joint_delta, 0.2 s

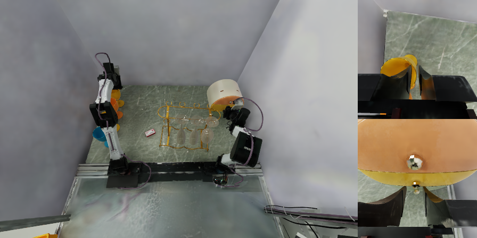R joints -23 80 31 30 -26 -9, 380 -394 134, 96 6 -29, 6 -100 0, 39. L joints 8 131 127 -46 -3 2, 563 405 163, 64 14 -76, 16 -99 -5, 15. Camera -193 1 961, 52 -4 -85, -2 -100 4

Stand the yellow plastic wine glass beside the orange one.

R508508518502508512499 L500500500500500500501
